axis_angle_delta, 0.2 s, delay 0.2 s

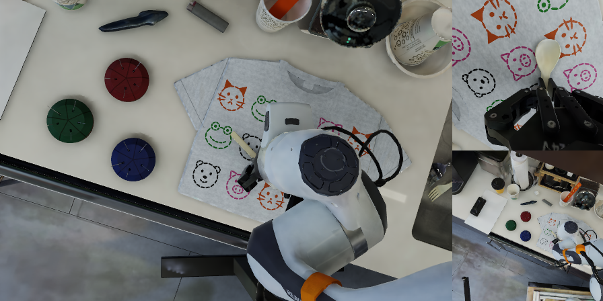R 430 114 189, 0 0 -100, -69 72 0, 12. Camera 439 300 1010, 1 -15 -99, 1 -99 15

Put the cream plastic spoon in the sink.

position: -0.3 -0.1 5.3; rotation: 0.11 0.99 -0.10 0.6; gripper: 0.0
